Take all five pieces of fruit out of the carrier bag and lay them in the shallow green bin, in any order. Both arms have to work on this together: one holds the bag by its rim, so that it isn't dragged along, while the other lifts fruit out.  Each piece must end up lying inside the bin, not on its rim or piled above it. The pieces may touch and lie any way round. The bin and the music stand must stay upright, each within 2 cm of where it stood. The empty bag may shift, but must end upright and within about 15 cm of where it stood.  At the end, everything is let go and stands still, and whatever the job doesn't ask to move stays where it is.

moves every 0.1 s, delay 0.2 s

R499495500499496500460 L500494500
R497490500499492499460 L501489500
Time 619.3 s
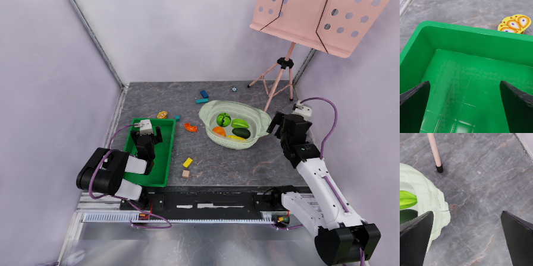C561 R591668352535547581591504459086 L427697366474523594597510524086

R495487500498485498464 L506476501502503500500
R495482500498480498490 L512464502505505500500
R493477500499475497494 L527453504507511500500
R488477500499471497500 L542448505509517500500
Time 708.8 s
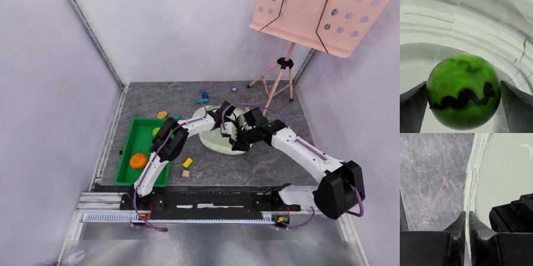C561 R533685334435576508513501599004 L555702353584550478497464407085

L498502500
L498502499
L498502499
L498502499
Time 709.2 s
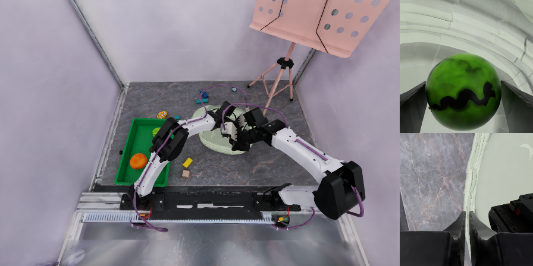C561 R533685334435576508513501599004 L555702353584550478497464407085

L499502500
L499500500
hold
hold
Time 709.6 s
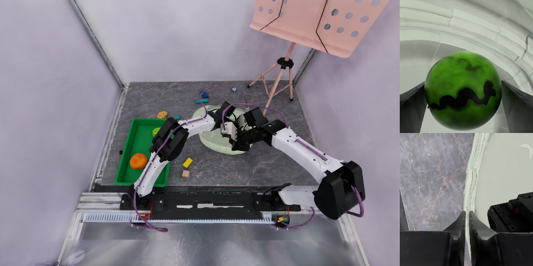C561 R533685334435576508513501599004 L554703353583551478497464407085

L500500500500500500494
L500500500500500500494
L500499501500500499488
L500499501500500500488
L500499501500500500488
L500499500500500499488
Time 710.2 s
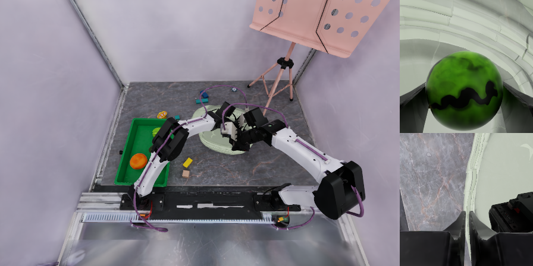C561 R533685334435576508513501599004 L554703352583551478497464407078

L500499500500500499488
L500499500500500500494
L501499500500500500494
L501499500500500500494
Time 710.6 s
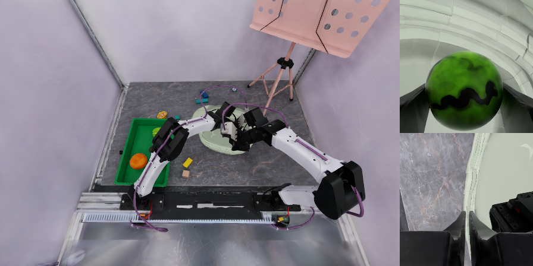C561 R533685334435576508513501599004 L554703352583551478497464407077

L498491504502500498504
L495482509503500496500
L489469514506500494500
L484455517508500493500
L476441522510499492500
L472430523511500491500
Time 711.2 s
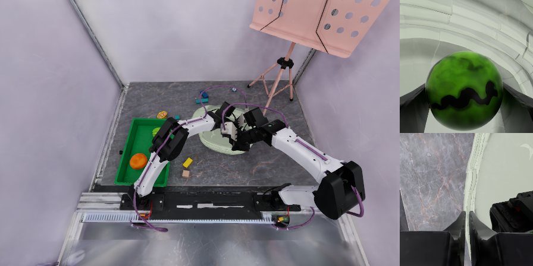C561 R533685334435576508513501599004 L552702354583551479497465406077

L469426518511501492500
L467429512509502494500
L461433506508502497500
L456434504507502499500
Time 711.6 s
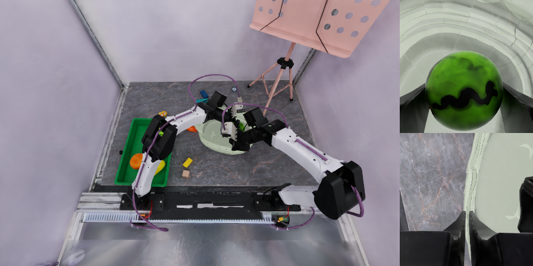C561 R533685334435576508513501599004 L543686362586548487499475403077

L449431503508501500500
L443427503509501501500
L436430499509500502500
L432436495508501504500
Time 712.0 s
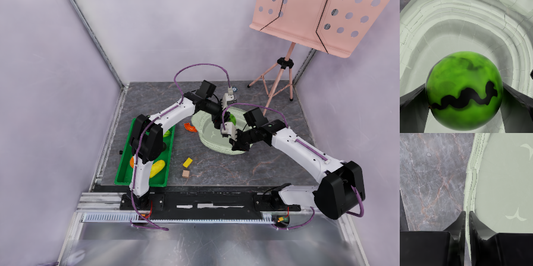C561 R533685334435576508513501599004 L531676365585552490501479402077

L427450490507501506500
L424460488506501508500
L421474485505502509500
L420481484505502510500
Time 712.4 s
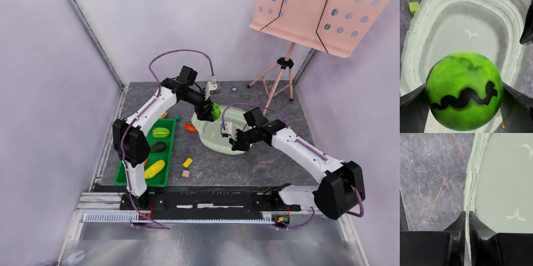C561 R533685334435576508513501599004 L508660367582557497505487401077

L420491483505503511500
L421498482505504512500
L423508480504505512500
L424517479502505513500
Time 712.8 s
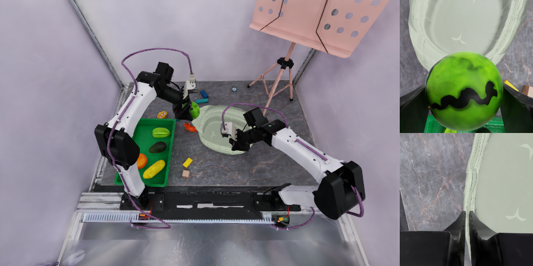C561 R533685334435576508513501599004 L484657366576565500508492401077

L425525479502506513500
L427526480503506513500
L429528481505507514500
L430528482507507514500
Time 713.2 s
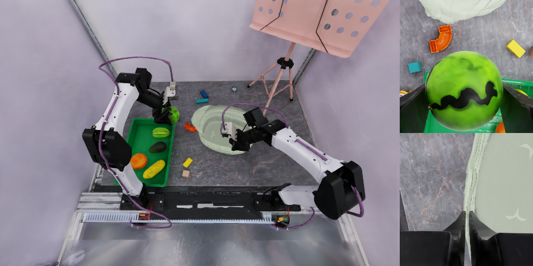C561 R533685334435576508513501599004 L460665364568573501508494400077

L433531484509507515500
L434534486511506515500
L438540490511506514500
L442544495510506514500
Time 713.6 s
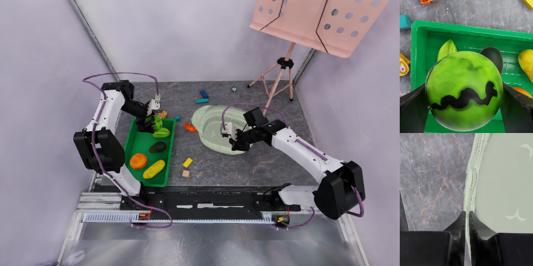C561 R533685334435576508513501599004 L439677359558581502506499400077

L454546499507506511500
L465545501503505508500
L478539502499504504500
L486537501495503502500
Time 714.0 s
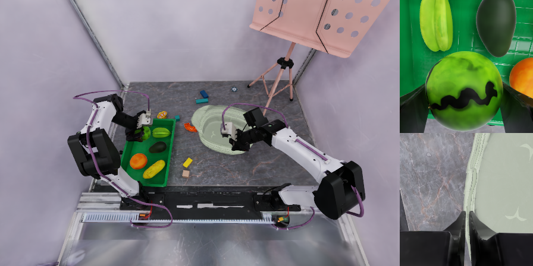C561 R533685334435576508513501599004 L424691356550587506503506400077

L492530499494502500500
L495524496493501499500
L497517495494501499500
L497514494494500499500
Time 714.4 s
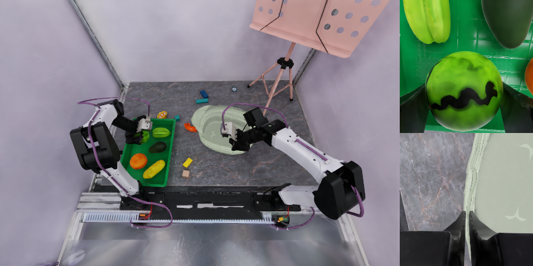C561 R533685334435576508513501599004 L421700358549587503500503400077

R500500499500500500531 L498510493494500499500
R500500499500500500531 L499508493494500499500
R500500499500500500524 L499507492494500499500
L499506493495500499500
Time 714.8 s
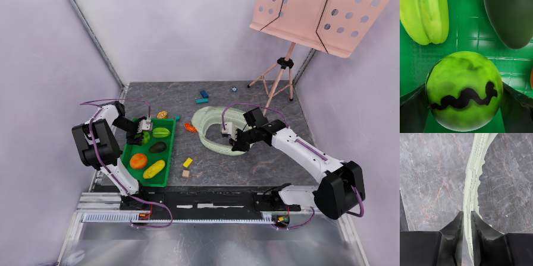C561 R533685334435576508513501599033 L421704358549587500500501400077

L499504493495500499514
L499503494496499500509
L499502494496499500508
L499501494496499500500
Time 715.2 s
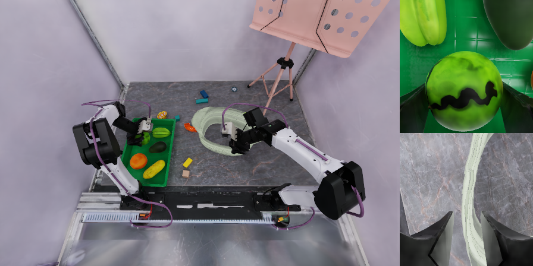C561 R532685334435576508513500599035 L421705358550587499499499400084

L499501493495499499500
L499501493496499499500
L499501493496499499500
L500499495
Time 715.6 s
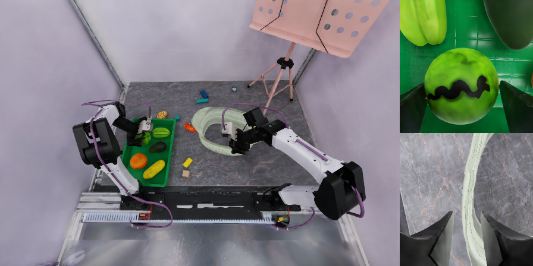C561 R532685334435576508513500599035 L421705357550587498500498400085

L500498497
hold
hold
hold
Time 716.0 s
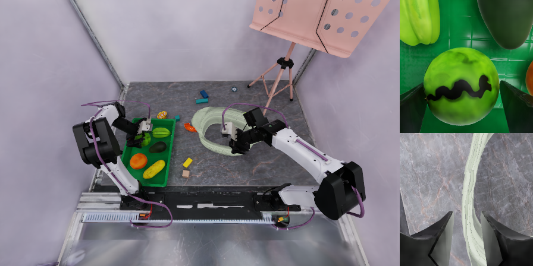C561 R532685334435576508513500599035 L421705356550586496500496400085

L499499503
L499499503
L500499503
L500500502
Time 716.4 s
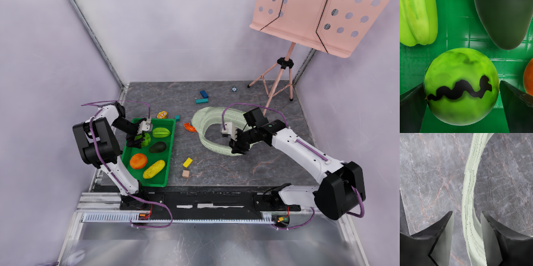C561 R532685334435576508513500599035 L421705356550586496500495400085

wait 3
R503490500 L500484502506500502500
R505479499 L500468503511500504500
R508466499 L499448504516500505500
R508455499 L500431503520500506500
R510455499 L501432501518500505500
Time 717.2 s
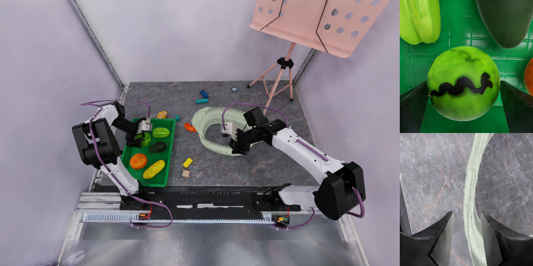C561 R533683333436576508513501599035 L420702357549587499500499400085

R511462496 L501439499514500504500
R510471493497499499500 L502454498509500503500
R509476493497498499500 L503464496506500502500
R507484494497498500500 L503477495503500501500
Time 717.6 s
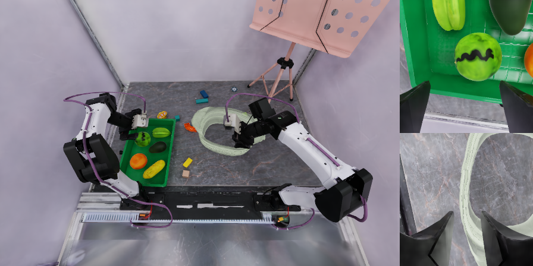C561 R534670335435575511515499599035 L420681359543588517500519402085

R505491496 L503484496
R503496497 L502490497
R502497498 L502492498
R501496499 L502492499
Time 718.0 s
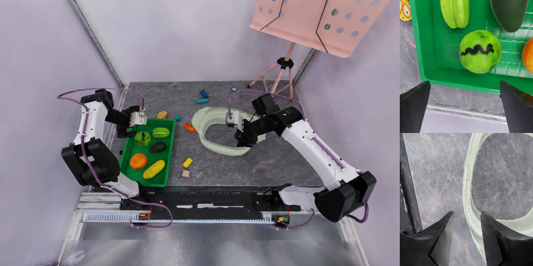C561 R536667333436576509515500599035 L420677358543588518500520402085

R501496500 L502492499
R500496501 L501493500
R500497501 L501494500
L500497500
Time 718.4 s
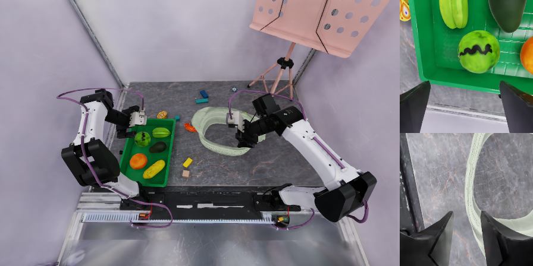C561 R536666333435576508514501599035 L420676357543588518500520402085

hold
hold
hold
hold
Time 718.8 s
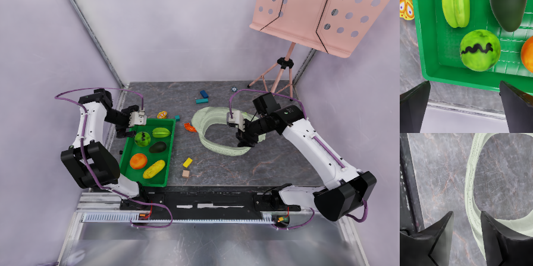C561 R536666333435576507513501599035 L420675357542588520500522402085

hold
hold
hold
hold
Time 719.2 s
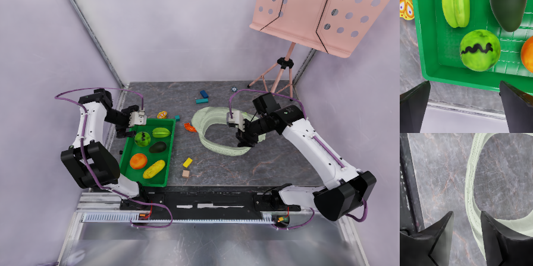C561 R536666333435576507513501599035 L420675357542588520500522402085

hold
hold
hold
hold
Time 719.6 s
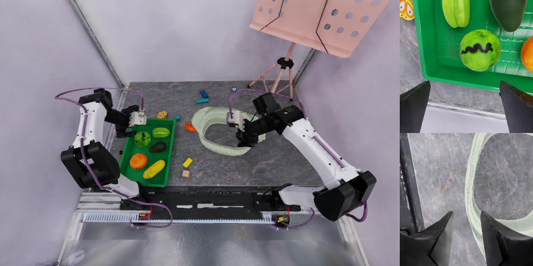C561 R536666333435576507513501599035 L420675357542588520500522402085

hold
hold
hold
